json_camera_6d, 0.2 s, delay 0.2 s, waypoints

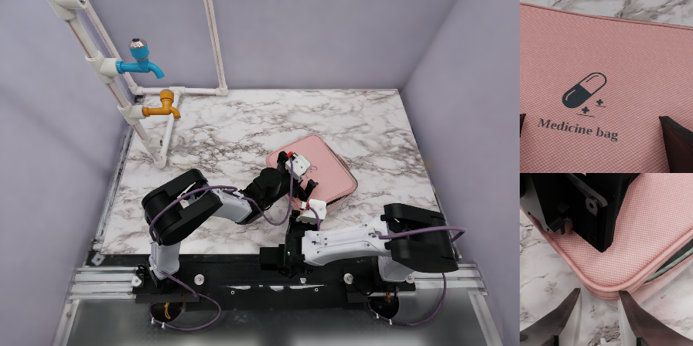R 124 121 795, 16 -69 71, 98 17 -6, 27. L 145 3 845, 79 -47 40, 61 69 -39, 89. Camera 852, 0 -49 -87
{"right": {"position": [0.124, 0.121, 0.795], "rotation": [0.080, -0.707, -0.702, 0.984, 0.168, -0.057], "gripper": 0.027}, "left": {"position": [0.145, 0.003, 0.845], "rotation": [0.097, -0.550, -0.829, 0.612, 0.690, -0.387], "gripper": 0.089}}

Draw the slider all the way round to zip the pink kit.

{"right": {"position": [0.127, 0.119, 0.803], "rotation": [0.056, -0.703, -0.709, 0.988, 0.142, -0.064], "gripper": 0.022}, "left": {"position": [0.138, 0.019, 0.866], "rotation": [0.130, -0.568, -0.813, 0.600, 0.698, -0.392], "gripper": 0.089}}
